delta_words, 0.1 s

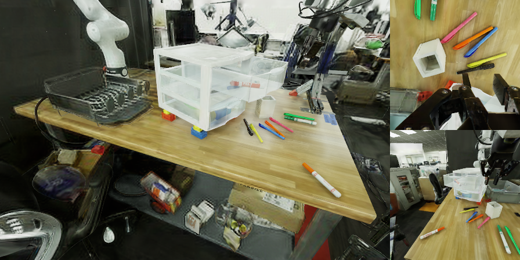R 402 166 728, -19 98 1, -26 -4 -96, 30. Camera 445, 1 54 84, 100 -1 0

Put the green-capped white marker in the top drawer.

R right 24 down 22 away 18 cw 2 tipright 1 open 1
